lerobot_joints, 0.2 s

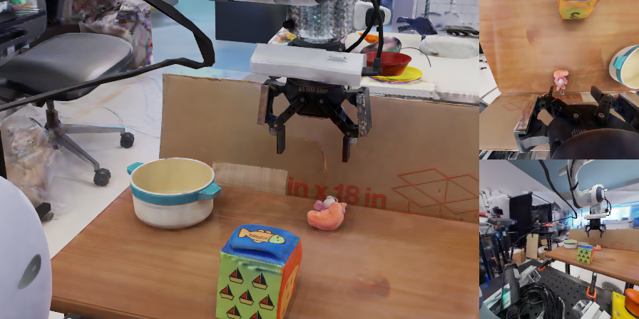R joints -3 33 -3 -100 1 134 -7, 672 -53 103, 0 -1 -100, -3 100 -1, 89. Camera -117 -242 467, 85 32 -42, 35 -94 0
{"j1.pos": -2.6, "j2.pos": 33.1, "j3.pos": -2.5, "j4.pos": -100.3, "j5.pos": 0.7, "j6.pos": 134.0, "j7.pos": -6.6, "grip.pos": 100}

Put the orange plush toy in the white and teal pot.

{"j1.pos": -3.0, "j2.pos": 34.4, "j3.pos": -3.0, "j4.pos": -99.4, "j5.pos": 1.1, "j6.pos": 134.4, "j7.pos": -6.0, "grip.pos": 100}
